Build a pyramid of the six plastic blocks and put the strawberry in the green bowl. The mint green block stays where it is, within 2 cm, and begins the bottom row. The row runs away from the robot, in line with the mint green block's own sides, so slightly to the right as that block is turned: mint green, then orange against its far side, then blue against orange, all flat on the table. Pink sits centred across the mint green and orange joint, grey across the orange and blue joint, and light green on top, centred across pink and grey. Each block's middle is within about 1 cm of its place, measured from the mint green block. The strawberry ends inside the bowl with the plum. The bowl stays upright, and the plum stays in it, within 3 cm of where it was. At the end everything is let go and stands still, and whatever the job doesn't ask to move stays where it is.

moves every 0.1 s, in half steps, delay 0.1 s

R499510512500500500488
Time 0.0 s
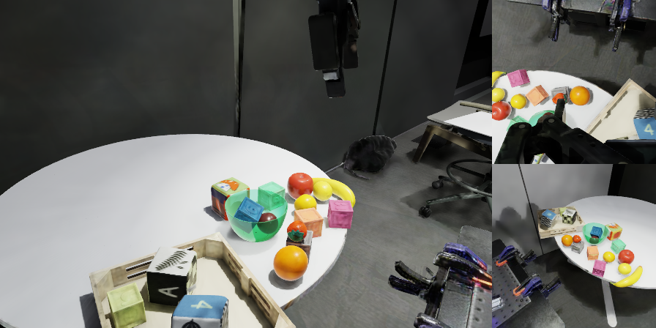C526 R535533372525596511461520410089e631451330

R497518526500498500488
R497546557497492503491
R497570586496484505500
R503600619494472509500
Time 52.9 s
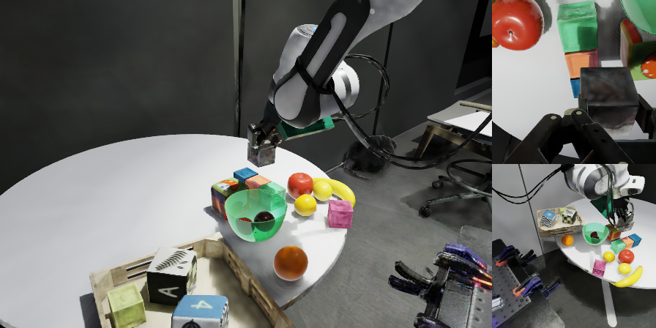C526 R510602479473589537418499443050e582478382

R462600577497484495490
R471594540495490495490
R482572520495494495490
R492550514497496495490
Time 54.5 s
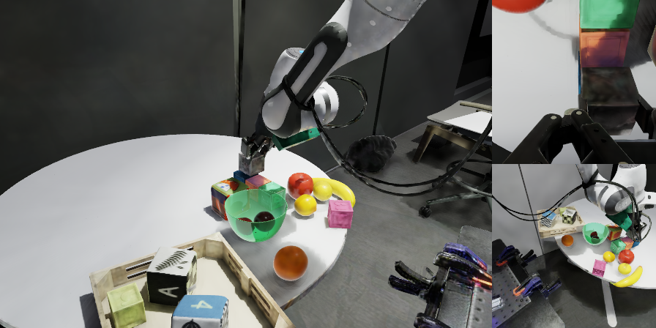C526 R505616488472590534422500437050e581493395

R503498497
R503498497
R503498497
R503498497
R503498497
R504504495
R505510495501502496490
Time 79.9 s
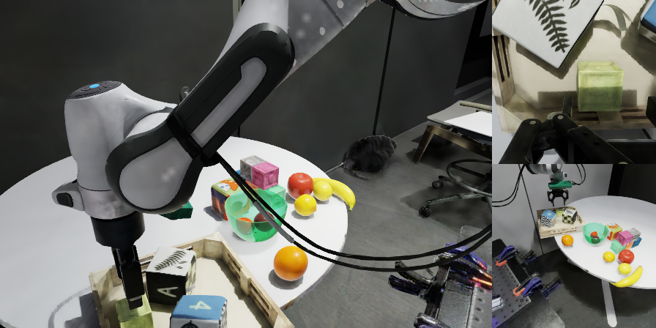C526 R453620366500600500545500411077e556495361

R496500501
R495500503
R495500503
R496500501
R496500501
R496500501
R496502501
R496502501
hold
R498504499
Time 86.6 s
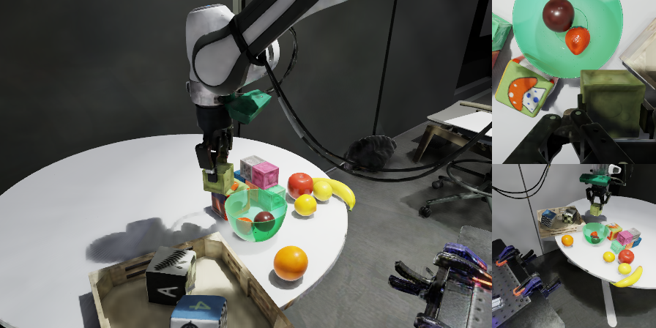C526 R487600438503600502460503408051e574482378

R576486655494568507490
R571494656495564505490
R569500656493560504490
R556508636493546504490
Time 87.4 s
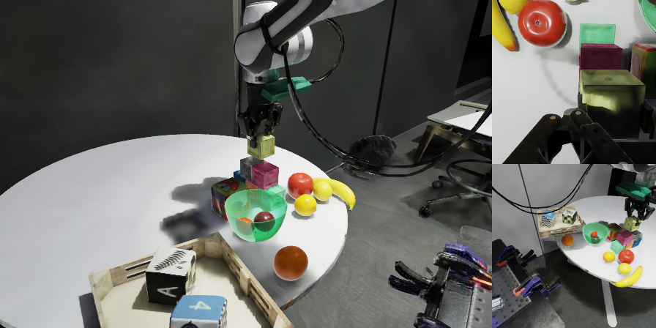C526 R510602483502600503423504436051e579492393

R488504497491504504490
R489494493493504504490
R490488491493504504490
R492488490493504504490
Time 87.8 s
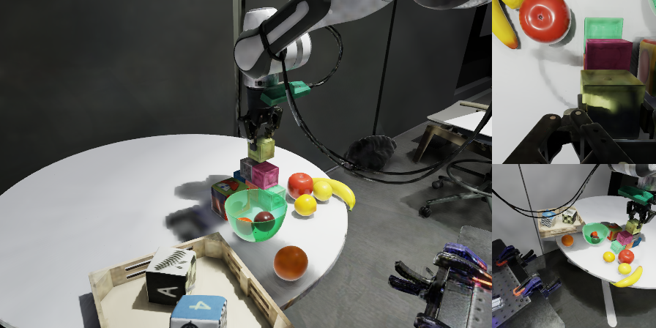C526 R510605485502600503423503436051e579496395

R493488488493504504490
R494490490493502502490
R498494493
R501496496
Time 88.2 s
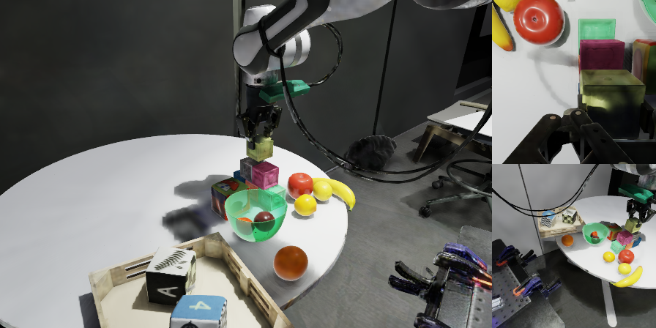C526 R509603484501600500422501438051e579496395

hold
hold
hold
R501510502
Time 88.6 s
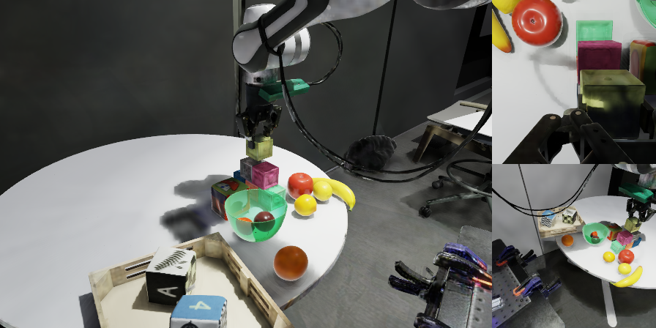C526 R509603483501600499422500438051e579496395

R499518502
R499526502501500502490
R499532504
R498528506
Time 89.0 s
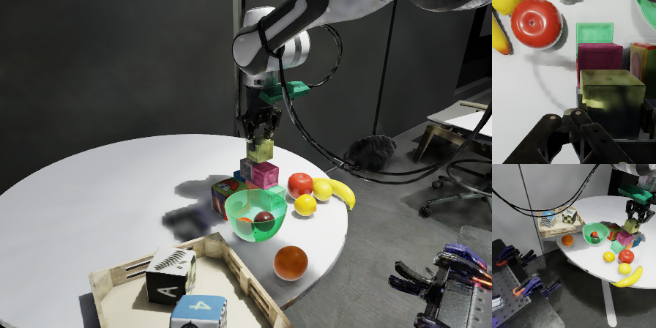C526 R509605483501600498422500437051e578496396

R498524506
R498514508
R496508507
R496504507
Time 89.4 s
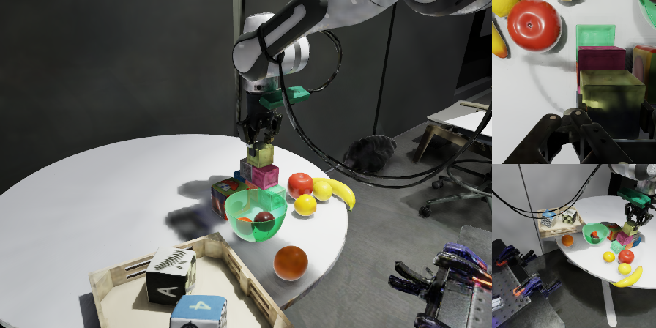C526 R510608482501600498422500437051e578498396

R496504507
R496504507
R499504504
R502504501
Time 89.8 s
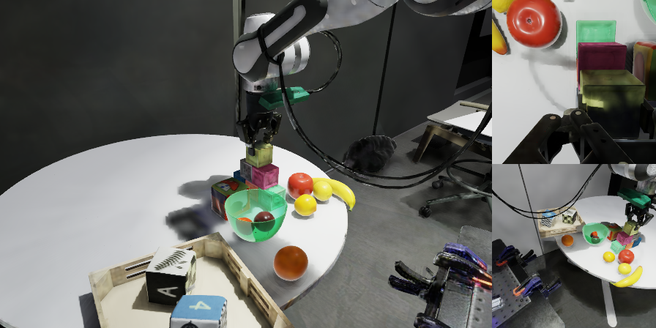C526 R509608484500600500422500437051e578498396

hold
hold
R501498496
R501496496
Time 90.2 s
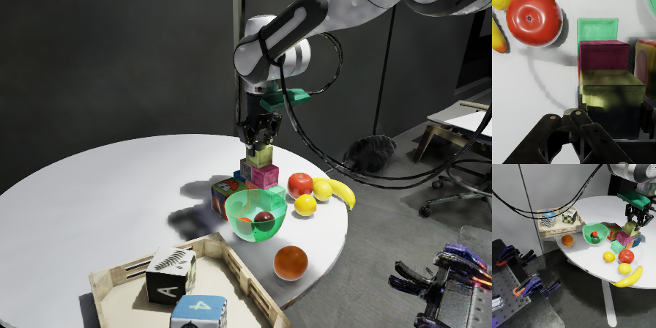C526 R509609484500600500422500437051e578498396

R501496496
R501496496
R501496496
R501498496
R501498498
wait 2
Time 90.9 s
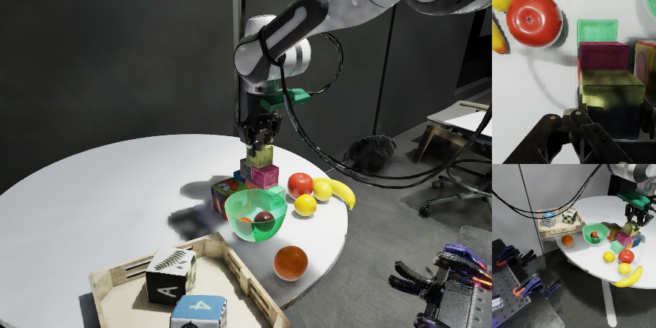C526 R509609483500600500422500437051e578497396

hold
R500498500500500500526
R500498500500500500526
R500500500500500500526
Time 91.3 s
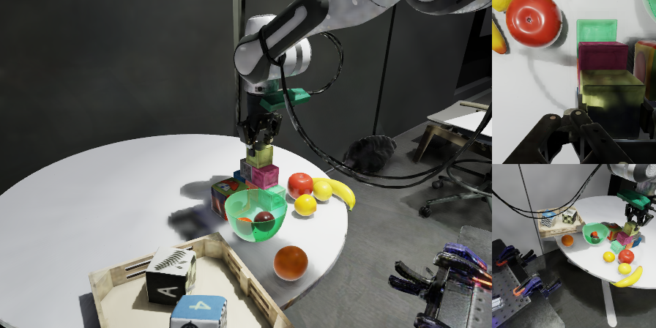C526 R509608483499600500422500437055e578497396

R500500500500500500518
R500502500501500498509
hold
hold
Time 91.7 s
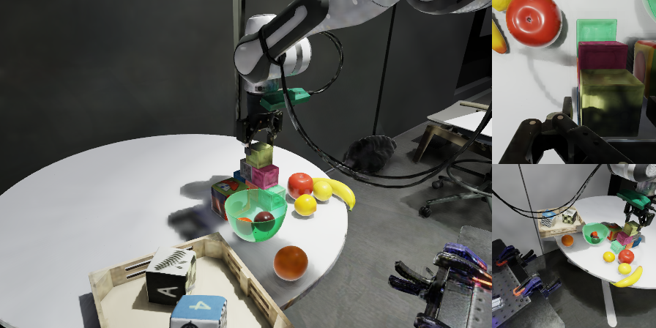C526 R509608483499600500422500437077e578497396

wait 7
R505486497
R508472494
R510438492
R513406491
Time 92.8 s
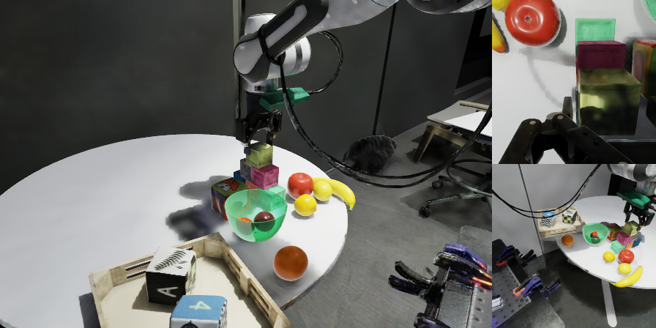C526 R509607483499600500422499437077e579495395

R525392478
R535392464
R553416444
R566440427
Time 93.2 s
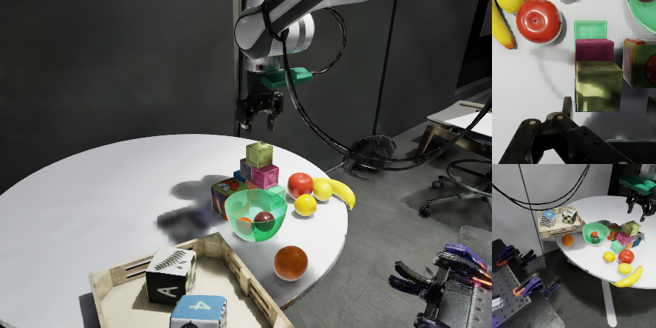C526 R510593482498600501422499437077e581489392

R562464432
R553478444
R534488466
R521494483
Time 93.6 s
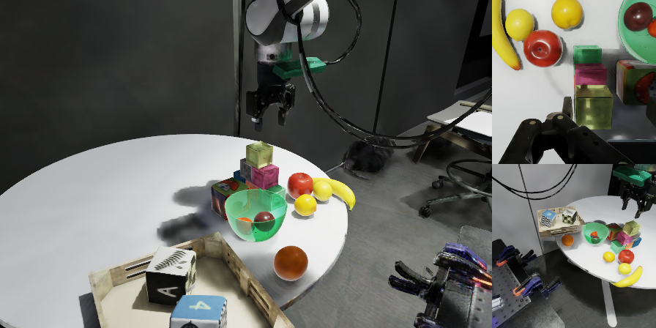C526 R516588473500600498422499437077e586479387

R514496495
R508496502
R505494504
R503494503
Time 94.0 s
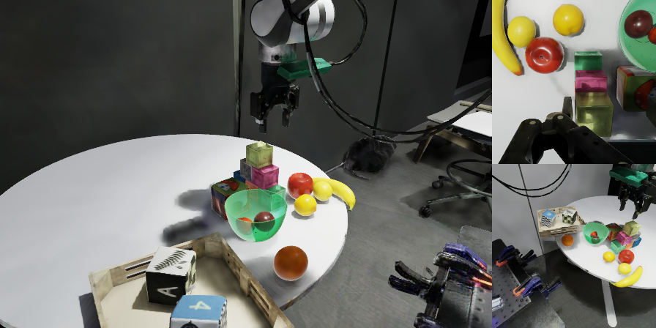C526 R518588471500600499422500437077e587476385

R501494504
R499498504
hold
hold
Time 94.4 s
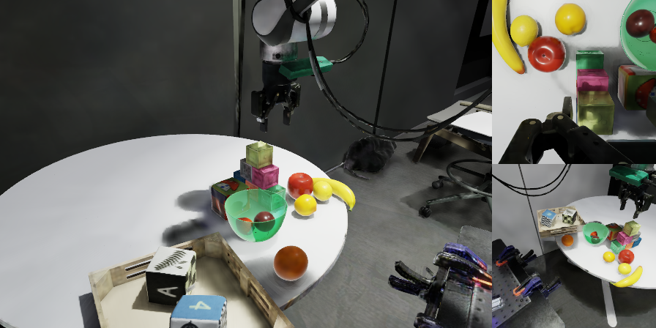C526 R519587471500600500422500437077e588475384

hold
hold
hold
hold
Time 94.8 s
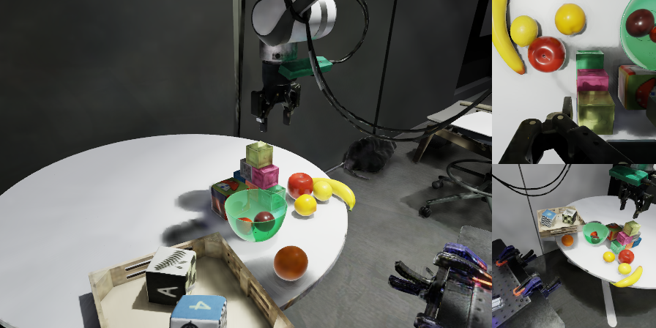C526 R519587471500600500422500437077e588475384

hold
hold
hold
hold
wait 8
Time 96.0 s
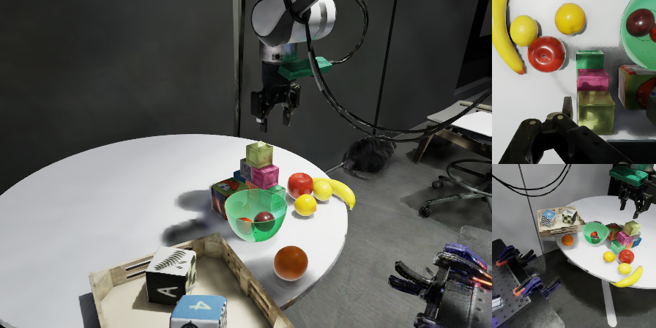C526 R519587472500600500422500437077e587476384

hold
hold
hold
hold
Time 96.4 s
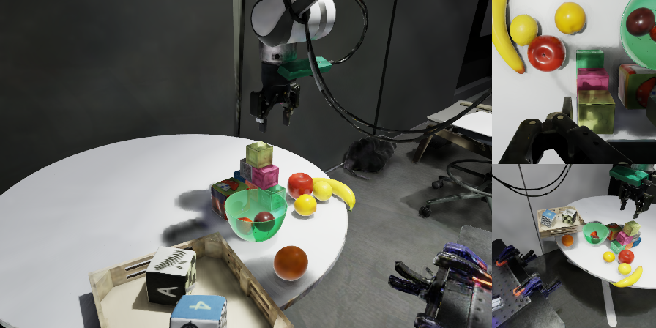C526 R518587472500600500422500437077e587476384

done
